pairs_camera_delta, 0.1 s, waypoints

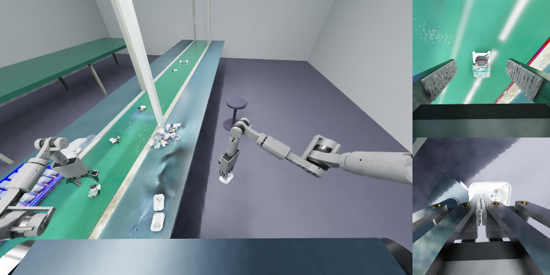R 104 215 768, -4 72 69, 66 -50 56, 1. L -666 257 799, 0 71 70, 95 -21 21, 79. Base. Camera 815, -1 -71 -70

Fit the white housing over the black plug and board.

R: position x=-16 y=+1 z=-10 rotation rx=-4.8 ry=-1.1 rz=+4.1 grip=-1 | L: position x=+0 y=+0 z=+0 rotation rx=-0.2 ry=+0.0 rz=-0.4 grip=+1
